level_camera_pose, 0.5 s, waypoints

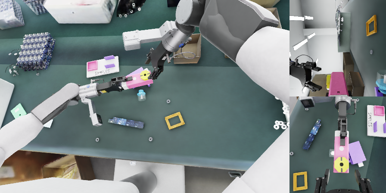R -83 540 304, -54 84 -8, -16 -1 99, 56. L -173 608 290, 99 -1 16, 1 100 1, 40. Camera 737, -17 92 34, 98 18 0
R479635326446584492484499599056 L457652322599499516501600501040

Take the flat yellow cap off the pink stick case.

R474642325446584492484499599056 L457652322599499516501600501028
